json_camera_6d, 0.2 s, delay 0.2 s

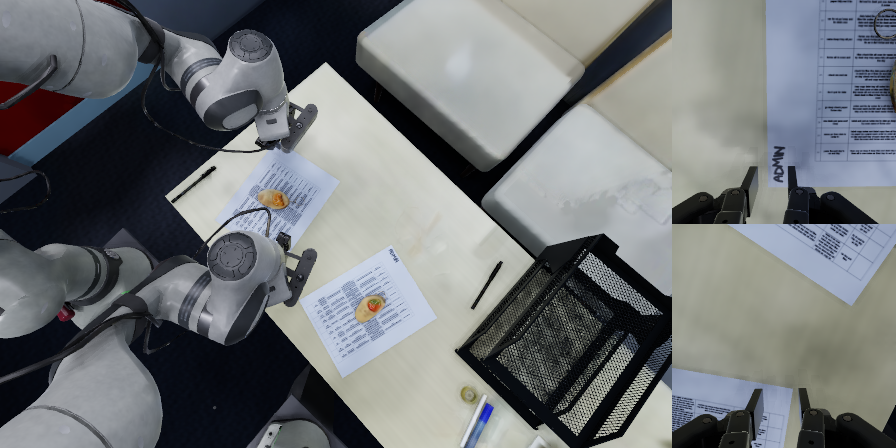R -138 96 802, 3 16 99, -42 90 -13, 33. L -150 -225 874, -2 21 98, -56 81 -19, 29. Camera 852, 0 -19 -98
{"right": {"position": [-0.138, 0.096, 0.802], "rotation": [0.909, 0.407, -0.092, -0.416, 0.900, -0.132], "gripper": 0.033}, "left": {"position": [-0.150, -0.225, 0.874], "rotation": [0.828, 0.551, -0.100, -0.560, 0.806, -0.191], "gripper": 0.029}}

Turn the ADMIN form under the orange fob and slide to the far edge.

{"right": {"position": [-0.157, 0.086, 0.804], "rotation": [0.848, 0.520, -0.104, -0.530, 0.839, -0.121], "gripper": 0.033}, "left": {"position": [-0.151, -0.226, 0.874], "rotation": [0.828, 0.551, -0.100, -0.560, 0.806, -0.191], "gripper": 0.028}}
